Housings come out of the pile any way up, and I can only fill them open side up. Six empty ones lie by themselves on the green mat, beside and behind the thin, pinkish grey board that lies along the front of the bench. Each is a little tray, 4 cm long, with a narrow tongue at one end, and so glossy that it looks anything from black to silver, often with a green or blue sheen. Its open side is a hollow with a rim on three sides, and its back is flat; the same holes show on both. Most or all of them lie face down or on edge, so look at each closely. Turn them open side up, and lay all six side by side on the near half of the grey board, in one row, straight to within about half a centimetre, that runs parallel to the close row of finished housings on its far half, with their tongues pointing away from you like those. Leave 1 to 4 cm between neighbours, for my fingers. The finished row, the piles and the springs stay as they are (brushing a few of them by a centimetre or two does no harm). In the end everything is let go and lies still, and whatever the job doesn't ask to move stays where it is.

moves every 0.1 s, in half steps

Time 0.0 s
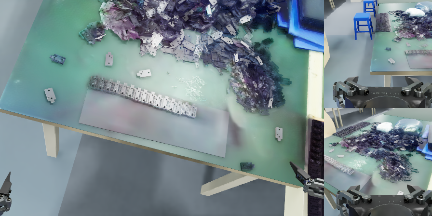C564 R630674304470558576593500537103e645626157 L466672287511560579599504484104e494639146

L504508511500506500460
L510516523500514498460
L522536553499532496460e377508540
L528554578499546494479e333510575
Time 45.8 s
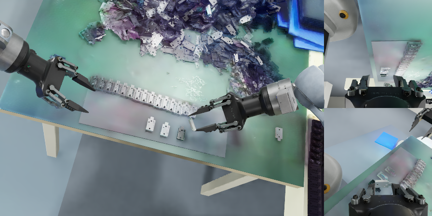C564 R574703323423561483460474588036e673630261 L512692328580557483520500598054e436604263

R551536458433522514490
R539544471452512507490
R518534485474506503490
R511530494488504500490
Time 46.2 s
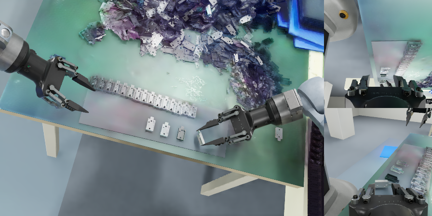C564 R581710318418550473468499595036e670634261 L512692328580557483520500598054e436604263

R504514497e500492512
R500510498e504486513
R502504502
hold
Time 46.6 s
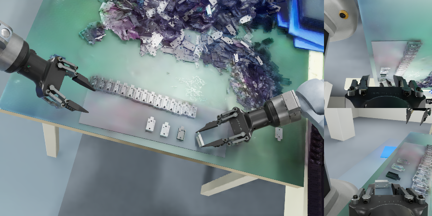C564 R581711317418550472468501595036e670633263 L512692328580557483520500598054e436604263

hold
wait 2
R498500502500500500519
R500500502500500500519
R500500500500500500516
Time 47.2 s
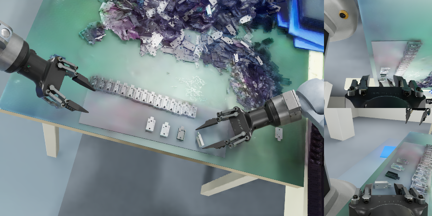C564 R581711318418550472468500595051e670632263 L512692328580557483520500598054e436604263

R498500498500500500505
R498500498503500495500e512478508
R498500498504500489500e518470507
R502496498509498472500
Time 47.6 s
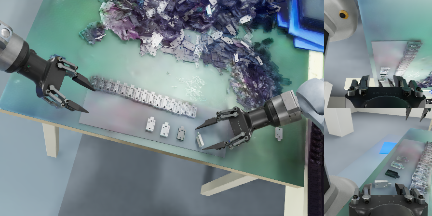C564 R582713318422557474469501595053e672628264 L512692328580557483520500598054e436604263

R498494498513498459500
R491486496519496450500
R489488494522496441500
R486490492522494441500
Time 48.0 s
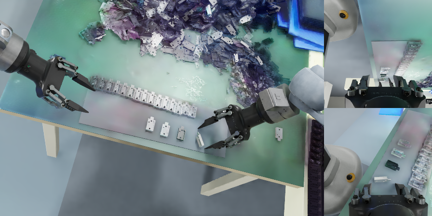C564 R584713319451586484470501595053e676621266 L512692328580557483520500598054e436604263

R484492493521494445500
R484494491516496463500e475508531
R484494493510496478500e480510522
R495498497502498489500
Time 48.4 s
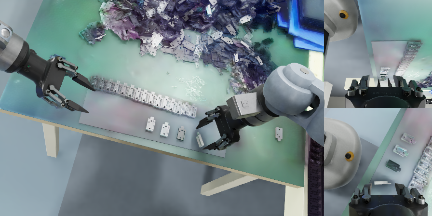C564 R582713318475596492469500595053e672621271 L512692328580557483520500598054e436604263

R495498497
hold
hold
hold
R502500500500500500460
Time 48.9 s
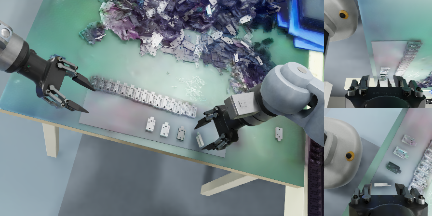C564 R581713318475596491468500595048e672621272 L512692328580557483520500598054e436604263

R502500500500500500460
R500500500500500500460
R500500500500500500464
R500500500500500500465
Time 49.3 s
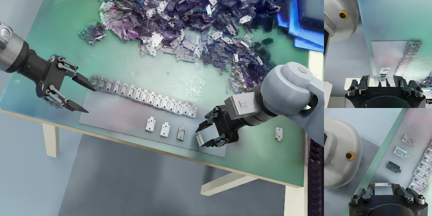C564 R582713318475596491468500595036e672621272 L512692328580557483520500598054e436604263

R500500500500500500465
R500494500500502502490
R498488500501504504490
R496478503503518528490
R493470505507530552490
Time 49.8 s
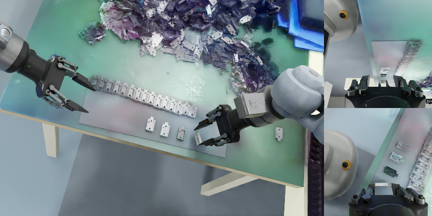C564 R580709319460592495477495597036e676620266 L512692328580557483520500598054e436604263

R511482504503538562490
R502486500500538569490
R509500503496536568490
R513512504491532565490
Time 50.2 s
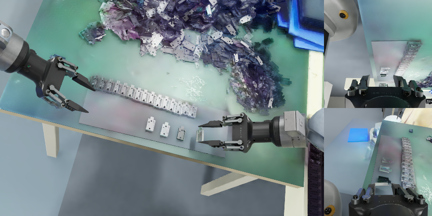C564 R578705319421560510505491599036e685619247 L512692328580557483520500598054e436604263

R511526506490528559490e484556454
R514540508491524552490e467576465
R509538503493514532490
R513538504496506509490
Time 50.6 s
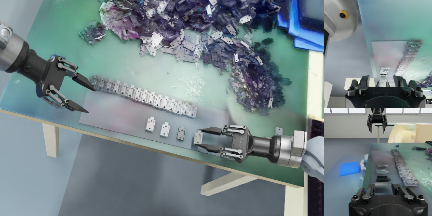C564 R579711319408535518519500598036e681629241 L512692328580557483520500598054e436604263

R505512507
R501506506
hold
hold
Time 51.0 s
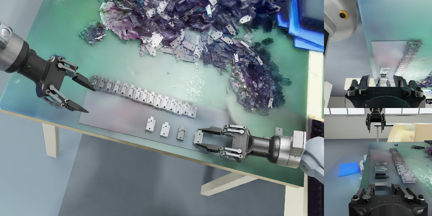C564 R580712320408535519520501598036e680631241 L512692328580557483520500598054e436604263

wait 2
R500498498
R499498494
R499498494
hold
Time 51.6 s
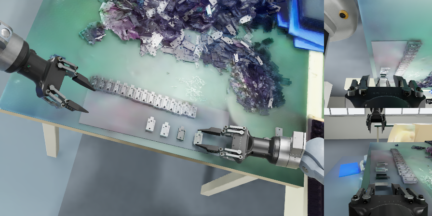C564 R580712319408534519520501598036e681631241 L512692328580557483520500598054e436604263

hold
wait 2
R502500500500500500518
R500500500500500500518
R500500500500500500516
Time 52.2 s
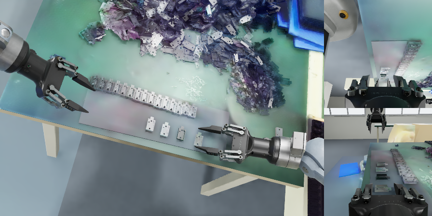C564 R580712319408534519520501598050e681630241 L512692328580557484520500598054e436604263

R500500500500500500506
R504494501
R506488501
R540476505499500496500
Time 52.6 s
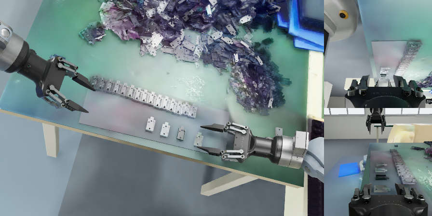C564 R581710319408535518520501598053e682628241 L512692328580557484520500598054e436604263

R572470507499498492500
R608476515499498486500
R621484519499498486500
R632494521498498486500e515472491
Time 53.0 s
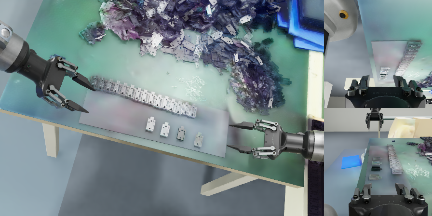C564 R602706321411542516517500599053e687619240 L512692328580557484520500598054e436604263

R634500523497498484500e509484492
R634506521497500484500
R635508518497500484500
R630508521499500486500
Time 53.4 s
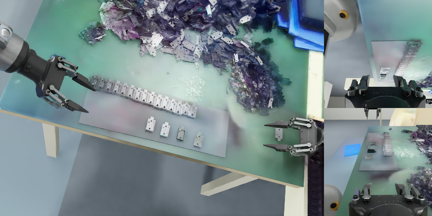C564 R628706323415552512515500599053e688616240 L512692328580557484520500598054e436604263

R624508524499500486500
R593508518498500488500
R557504514499500494500
R523502506
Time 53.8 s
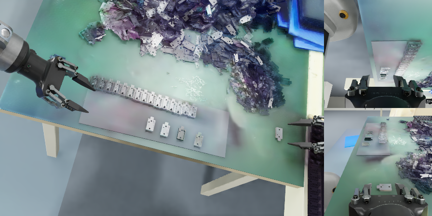C564 R644707326419557511514500599053e688616243 L512692328580557484520500598054e436604263

R509502504
hold
hold
hold
R486512502
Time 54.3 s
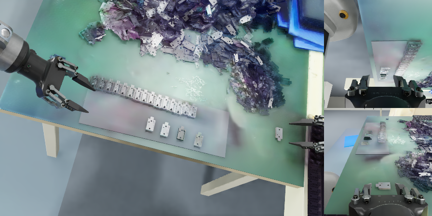C564 R644708326419557511514500599053e687617244 L512692328580557484520500598054e436604263

R474524505
R472530503
R478530502
R488522502
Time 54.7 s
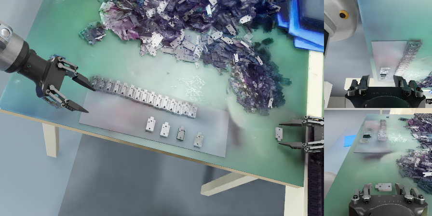C564 R639713327419557511514500599053e685620245 L512692328580557484520500598054e436604263

R494514501
R500506500
hold
hold
hold
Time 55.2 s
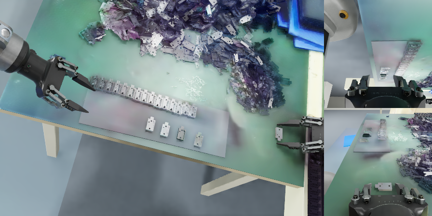C564 R639714327419557511514500599053e685621245 L512692328580557484520500598054e436604263

R500502500500502500460
R500502500500502500460
R500502498500500500460
R500500498500500500465
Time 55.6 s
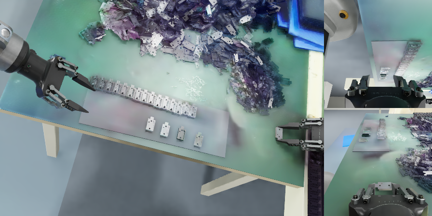C564 R639714328419557512515500599036e685621245 L512692328580557484520500598054e436604263

R500500498500500500465
R500500498500500500465
R500494500503500495490
R500490500505500493490
R498484498515496483490
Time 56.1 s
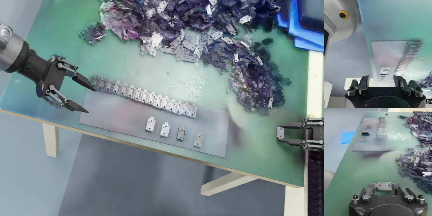C564 R640713328422560514515496599036e687617243 L512692328580557484520500598054e436604263

R496484499526492473490
R491478494532486464490
R486482492535484457490
R482482489536480451490
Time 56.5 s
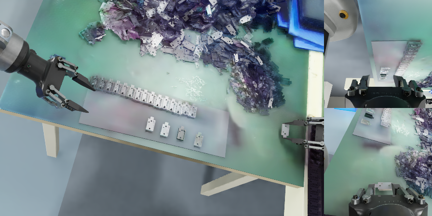C564 R642711329442577526502469595036e694601237 L512692328580557484520500598054e436604263

R479484485535476445490
R475484486533472437490
R476486488530468432490
R470488489524466431490
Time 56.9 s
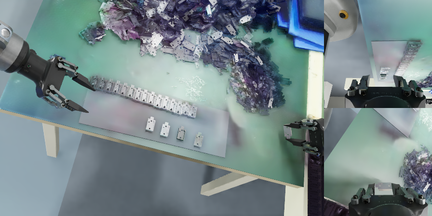C564 R644710328479590537464457583036e695591235 L512692328580557484520500598054e436604263

R474490490518468432490
R473494495513472439490
R477498496508474442490e477602516
R481506497502476441490e464620525
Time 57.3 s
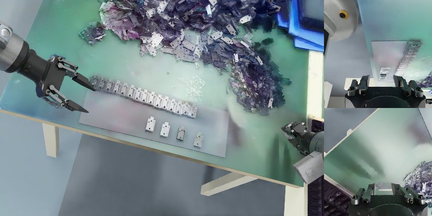C564 R643709327516588544431478569036e692606238 L512692328580557484520500598054e436604263

R481512497498478441490
R484520499497484458490
R490524500498490476490
R504518501498496488490
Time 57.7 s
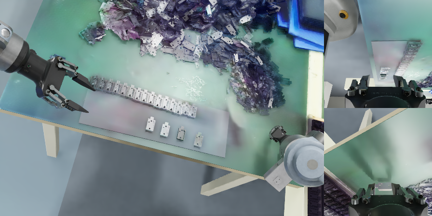C564 R641713326534582545421499562036e685622243 L512692328580557484520500598054e436604263

R502512500
R503502504
hold
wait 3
R500500500500500500518
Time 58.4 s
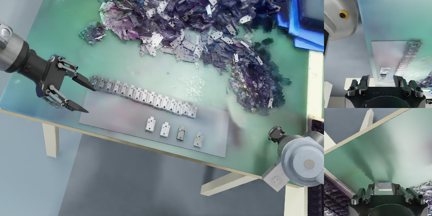C564 R641714326535582545421500562037e685623244 L512692328580557484520500598054e436604263

R500500500500500500518
R500500500500500500516
R500500500500500500506
R500500500496500503500
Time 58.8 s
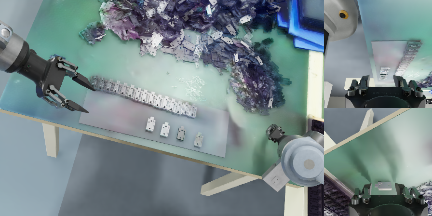C564 R641714326534583544421500561053e685622244 L512692328580557484520500598054e436604263

R500500500493500505500
R503494506484500513500
R503492504473502521500
R508490509465502529500
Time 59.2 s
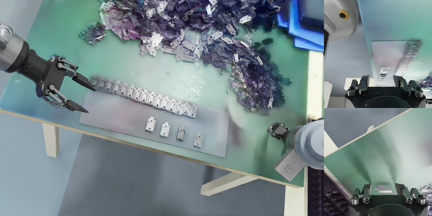C564 R639714325523593529421501561053e686619245 L512692328580557484520500598054e436604263

R506492511459502534500e509468525
R513494516463502531500e501478528
R513498516468502526500
R510502508477502518500
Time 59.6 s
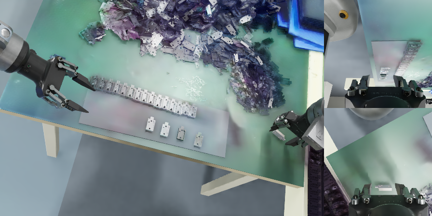C564 R640714325503600504421500561053e686616250 L512692328580557484520500598054e436604263

R508500509488504510500
R503500504495502505500
Re501492506
R496498501e501492506
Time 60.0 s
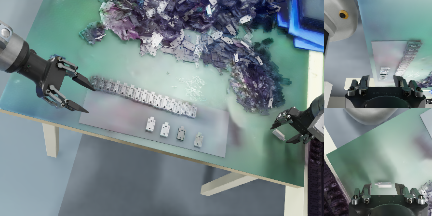C564 R641714326500600500421500562053e686616251 L512692328580557484520500598054e436604263

hold
hold
hold
hold
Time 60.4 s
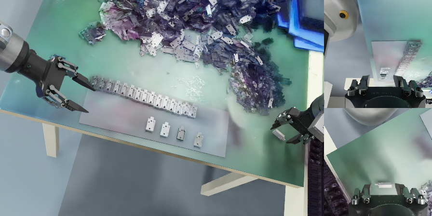C564 R641714326500600500421500562053e686615251 L512692328580557484520500598054e436604263

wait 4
R497500496
R497500492
R497500494
R497502496
hold
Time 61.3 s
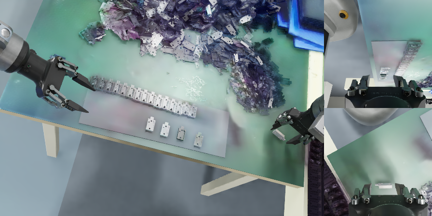C564 R641714326500600501421500562053e686615251 L512692328580557484520500598054e436604263

hold
R500500498498500500460
R500500498498500500460
R500500500500500500460
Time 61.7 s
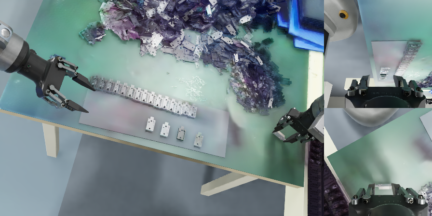C564 R640714325500600500421500562036e686615251 L512692328580557484520500598054e436604263

R500500500500500500465
R500500500500500500465
R500500500500500500465
R498494500
R494488501500496502490
R458478502504480511490
